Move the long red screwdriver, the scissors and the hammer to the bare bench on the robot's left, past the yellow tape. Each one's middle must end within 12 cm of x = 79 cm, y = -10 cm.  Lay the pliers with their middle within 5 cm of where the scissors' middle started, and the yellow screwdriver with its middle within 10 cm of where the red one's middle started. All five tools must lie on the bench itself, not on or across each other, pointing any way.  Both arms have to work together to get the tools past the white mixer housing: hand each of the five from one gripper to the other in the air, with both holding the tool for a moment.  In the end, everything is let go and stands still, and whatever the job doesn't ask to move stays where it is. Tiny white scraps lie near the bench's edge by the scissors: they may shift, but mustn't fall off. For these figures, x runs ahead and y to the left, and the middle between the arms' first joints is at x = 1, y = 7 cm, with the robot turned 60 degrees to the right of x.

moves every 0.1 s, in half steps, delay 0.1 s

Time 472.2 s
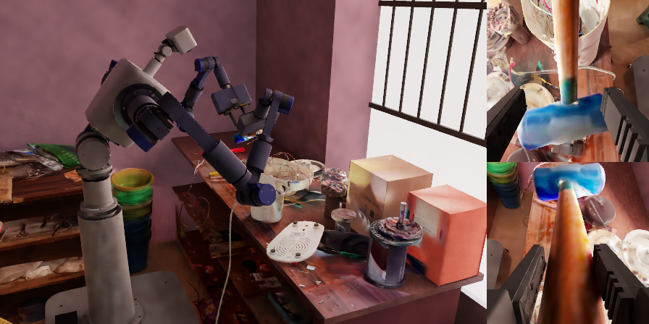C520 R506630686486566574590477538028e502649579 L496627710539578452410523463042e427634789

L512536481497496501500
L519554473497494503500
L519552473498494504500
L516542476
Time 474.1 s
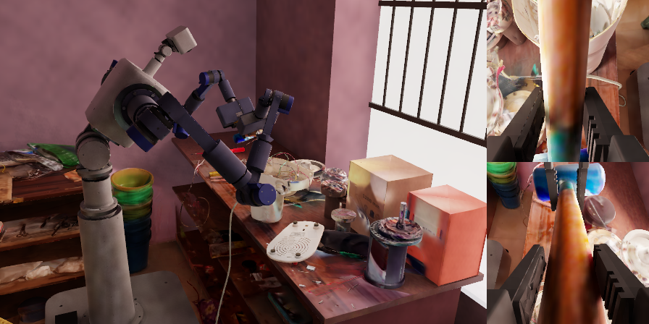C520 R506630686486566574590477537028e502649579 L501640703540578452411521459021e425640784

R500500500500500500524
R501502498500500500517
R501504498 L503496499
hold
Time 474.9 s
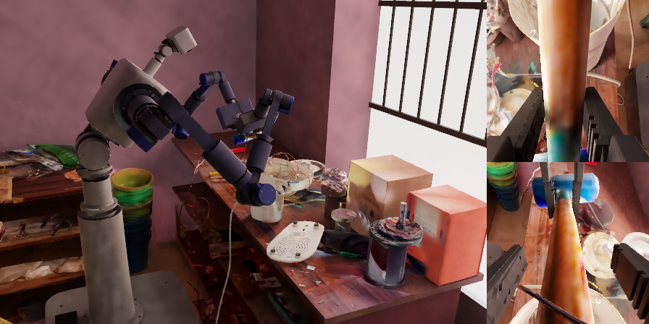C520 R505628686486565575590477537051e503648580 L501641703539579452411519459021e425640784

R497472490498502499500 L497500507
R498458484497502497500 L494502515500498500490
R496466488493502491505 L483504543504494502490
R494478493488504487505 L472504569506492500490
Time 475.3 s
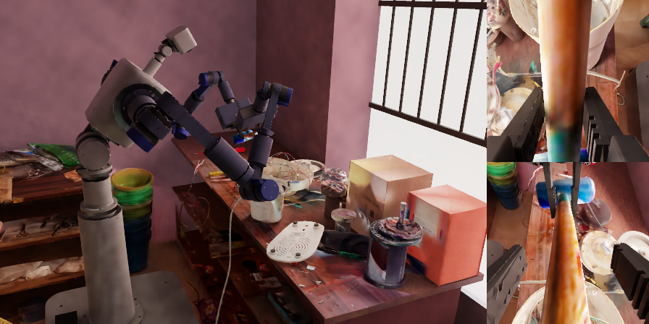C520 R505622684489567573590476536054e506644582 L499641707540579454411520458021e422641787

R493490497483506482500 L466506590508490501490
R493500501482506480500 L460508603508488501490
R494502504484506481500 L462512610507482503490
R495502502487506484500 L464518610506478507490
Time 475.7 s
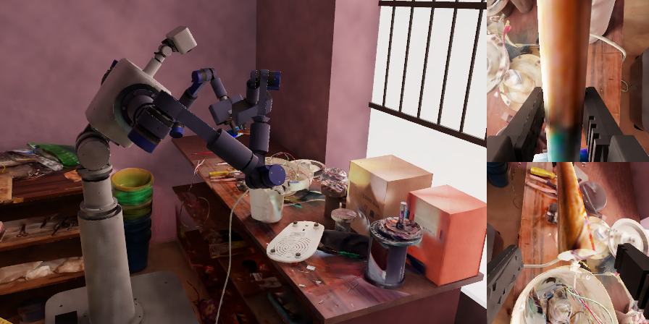C520 R503621684502577564588468536055e510636586 L491642728543582462416522451021e413643797

R495502502491502490500 L470528611503470510490
R497500501495500496500 L475536611499460513490e437526526
L476542611497456514490e440526521
L476544611496456516490
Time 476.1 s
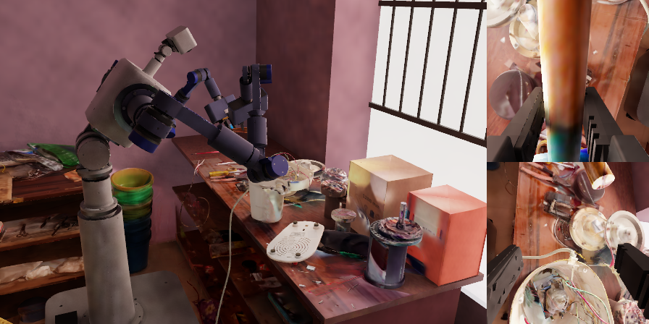C520 R503621684506579561586465536055e511633589 L485649752545586474431515429021e400646805

L475544611498454516490
L477544609498454514490
L476544611497456514490
L475544611496454516490
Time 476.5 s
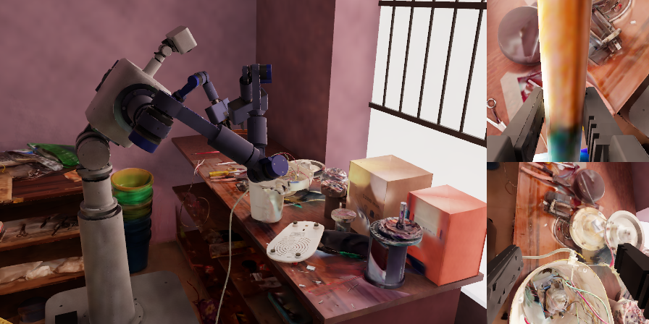C520 R503621684506579561586465536055e511633589 L480658777541590488459506409021e389648810

L477542605498456516490
L478540601498460514490
L477540605497458514490
L475542609496456516490e480506502
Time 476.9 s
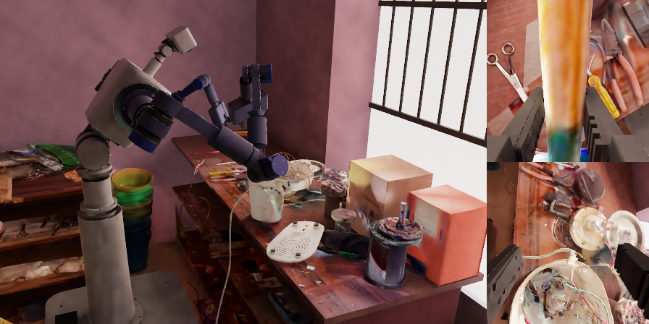C520 R503621684506579561587465536055e511633589 L476667799533594498491501400021e382648813

L478548603497458514490e483508500
L479552595497460512490
L483564584499468508490
L487572579500476504490
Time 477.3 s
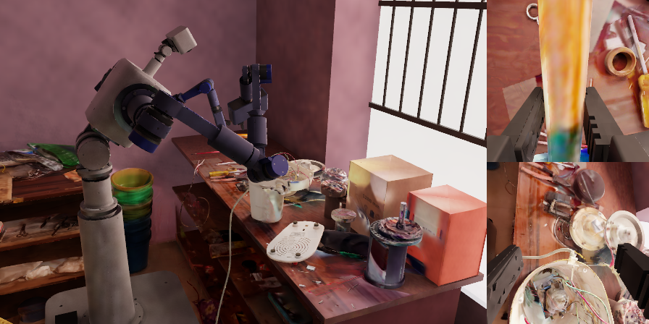C520 R503621684506579561587465536055e511633589 L472679821525597505520500402021e377649813

L488578573499478502490
L487580568500480500490
L492578553500486500490
L496574542499488502490
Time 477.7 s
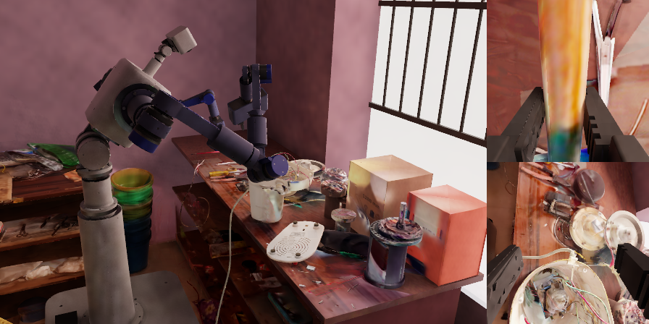C520 R503621684506579561587465536055e511633589 L470696835524597508534500406021e372652812

L501566524499492502490
L507558509
L505544504
L502530501
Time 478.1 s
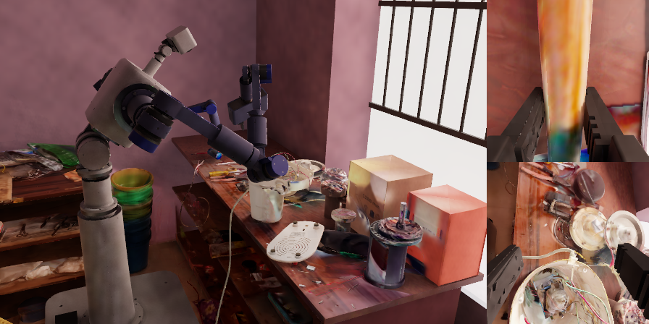C520 R503621684506579561587465536055e511633589 L471708839523597509537499407021e371654810

L500518500e501512487
L498508499e499508491
L499504497
hold
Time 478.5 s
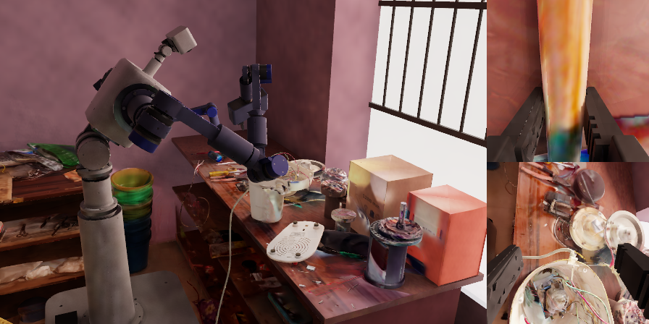C520 R503621684506579561587465536055e511633589 L471710839523597509538500407021e372655809

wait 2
L498500499500500500522
L498500499500500500522
L498502499500500500515
hold
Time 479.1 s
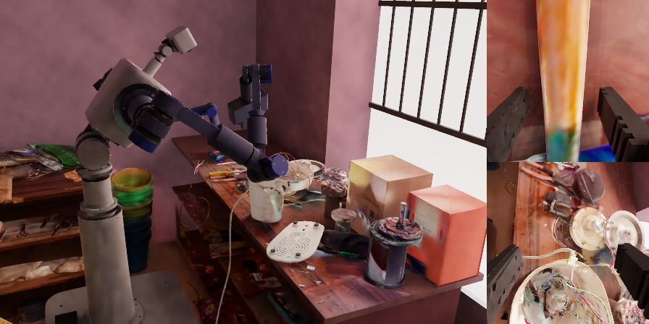C520 R503621684506579561587465536055e511633589 L471710839524597509537500407042e371655809

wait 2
L498494499
L498486499
L493464491
L489444480
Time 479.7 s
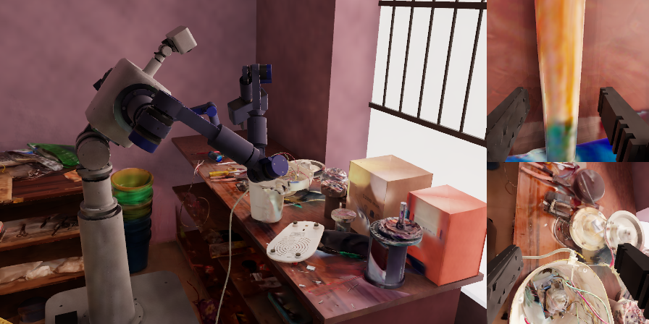C520 R503621684506579561587465536055e511633589 L470706838524597509537500407042e371655809

L489426457
L488416435
L492424415
L496434403501504498500
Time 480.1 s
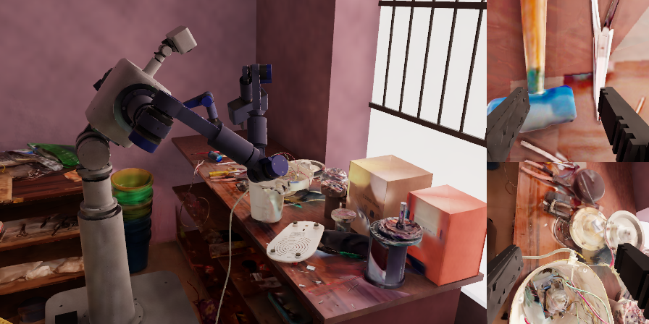C520 R503621684506579561587465536055e511633589 L468690825523597510538500407042e372654809

L504462396502510496526
L508488391502510496526
L510506381502512496514e518536451
L511516371502514496500e516540444
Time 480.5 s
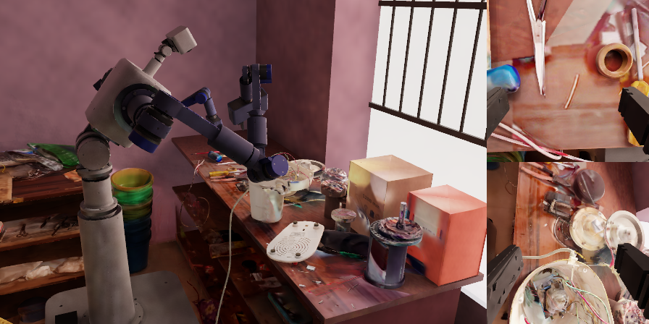C520 R503621684506579561587465536055e511633589 L470684801528596509531500405068e376658804

L512518369500514494500
L514518370500516494500
L512516386502514496500
L509512402502510496500
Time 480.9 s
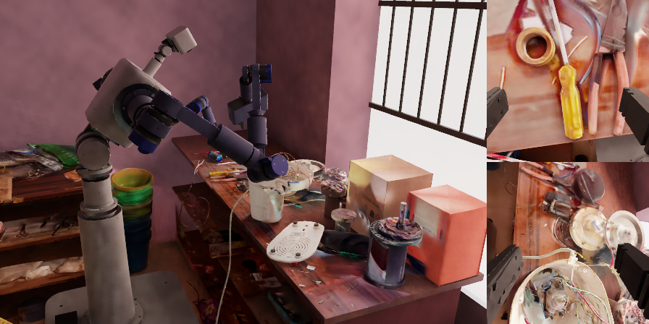C520 R503621684506579561587465536055e511633589 L473688774532594507520501402068e379664794

L505508439499506497500
L501506470
L501502487
L500500496
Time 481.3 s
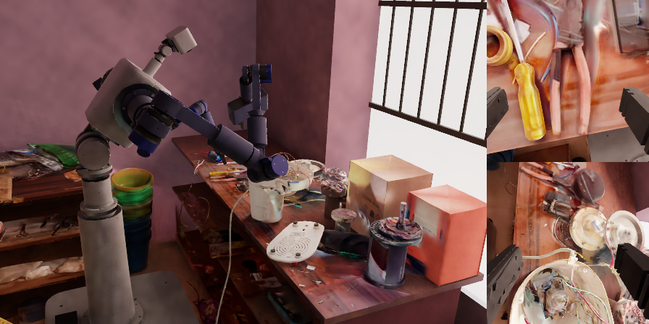C520 R503621684506579561587465536055e511633589 L474689766533594506518500402068e381666789

hold
hold
L498514499500500500492
L494526498501500503492
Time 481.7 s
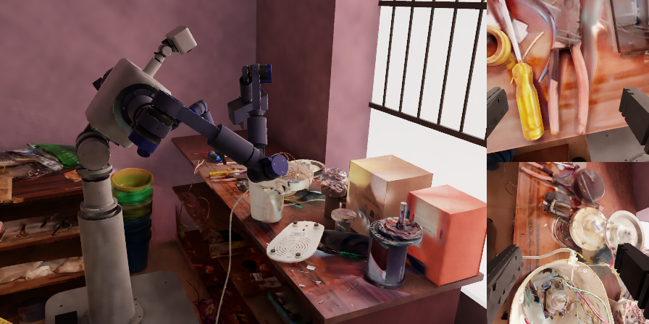C520 R503621684506579561587465536055e511633589 L474690765534594506518500402064e380667789

L485556494499498508500
L482580491497498512500
L483564493498498510500
L489538495500498506500
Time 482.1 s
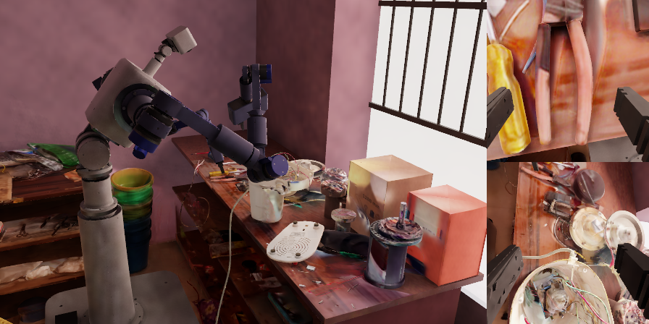C520 R503621684506579561587465536055e511633589 L470703764527596506519500402061e377668787

L497516497
L500504500
hold
hold
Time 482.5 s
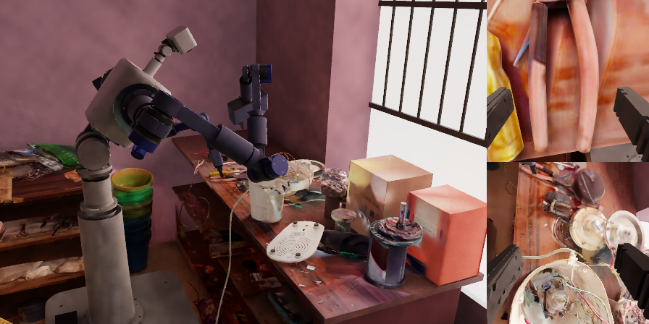C520 R503621684506579561587465536055e511633589 L470705764526596506519501402061e376669787

L501502498
L503506499
L504516502
L504522502
L502524501
L502526501
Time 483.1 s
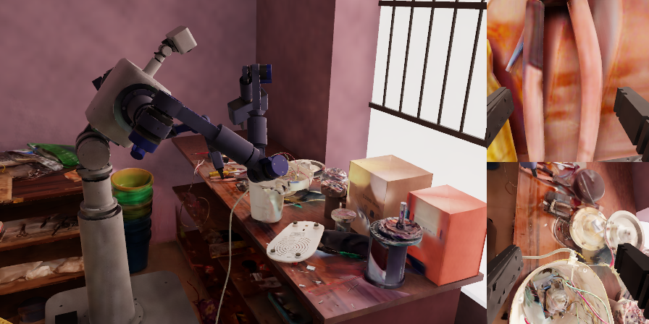C520 R503621684506579561587465536055e511633589 L471709764526596506520500402061e375669786

L500520500
L500512500
L500506500500500500460
L500502500500500500460
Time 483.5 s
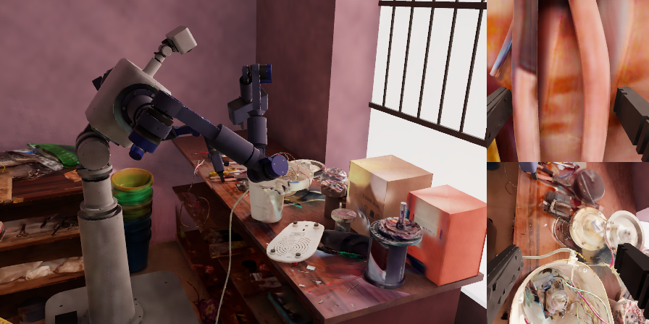C520 R503621684506579561587465536055e511633589 L471712764526596506520500402054e374670786

L498500499500500500460
L499500497500500500460
L501500498500500500460
hold
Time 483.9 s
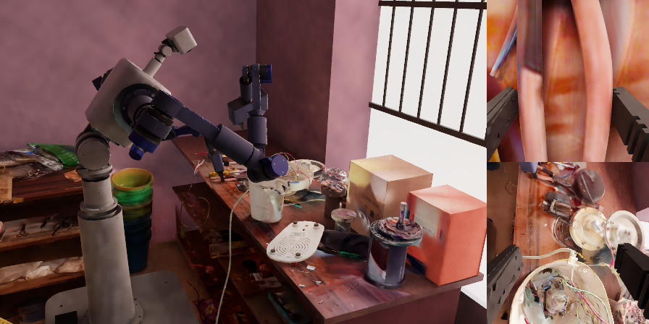C520 R503621684506579561587465536055e511633589 L471712764526596506520501402054e374670786

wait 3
L499494502
L499490502
L497468501
L497448503
L503426499499502497490
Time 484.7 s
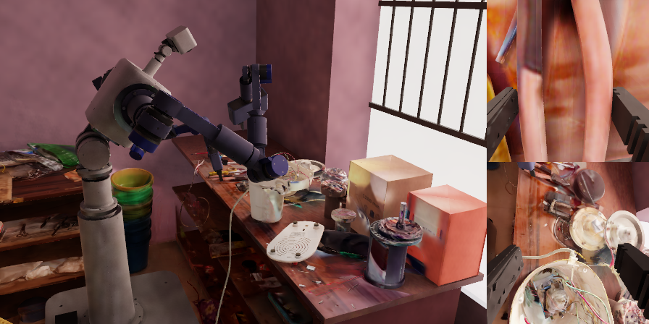C520 R503621684506579561587465536055e511633589 L469707764524597505519501402054e376669786

L504412491500504496490
L512404477502508490490
L516400466502510486490
L520392456502512484490
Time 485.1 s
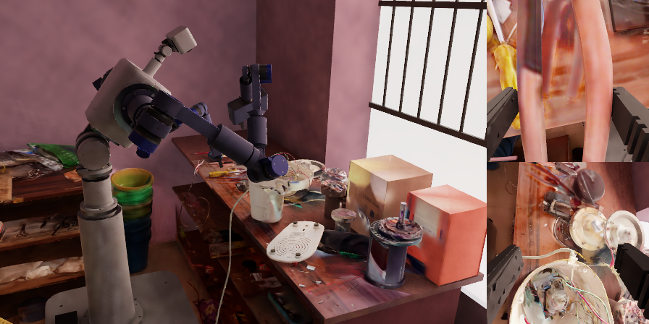C520 R503621684506579561587465536055e511633589 L471687759531595505514500401054e385666786

L523386449502514484490e573484476
L528390442502524484490e578478478
L531398439505534483490
L536410439509544484490
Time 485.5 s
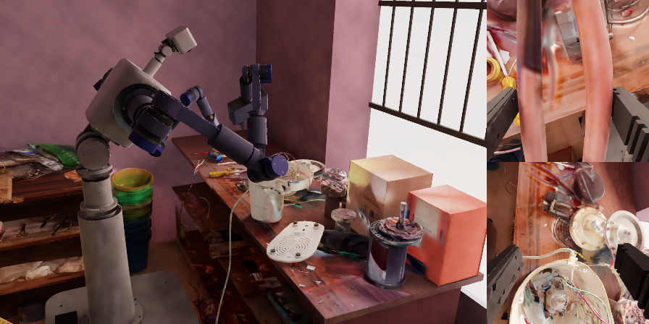C520 R503621684506579561587465536055e511633589 L476664747542591500496502400054e400661784

L540418434510552487490
L540422432512556487490
L540424432512558487490
L538432433513554490490
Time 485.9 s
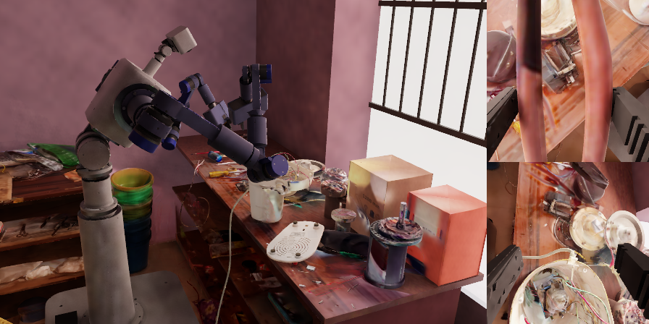C520 R503621684506579561587465536055e511633589 L485647733548587488454513412054e415651783

L535440434515550491490e560440501
L535454430520552493490e564434491
L537464424526550495490
L533474429525542497490
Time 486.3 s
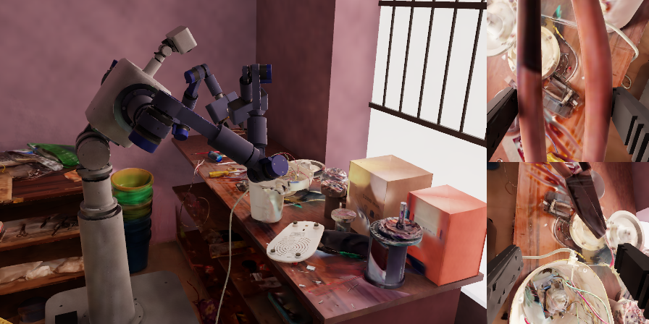C520 R503621684506579561587465536055e511633589 L492637717545587482425527440054e428638781

L527482440524536499490
L516486461515522500490
L508492480507510499490
L504496491503506499490
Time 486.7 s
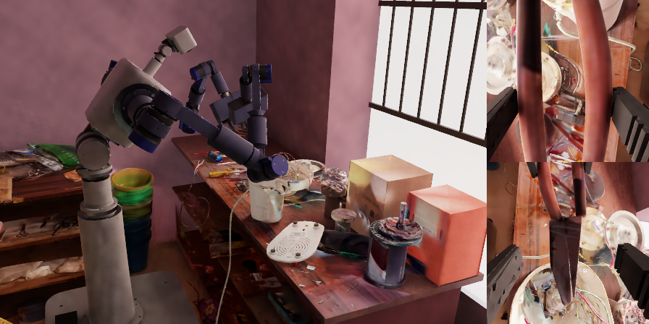C520 R503621684506579561587465536055e511633589 L496635709543589485415533458054e436630776

hold
hold
hold
R500508504500502500492
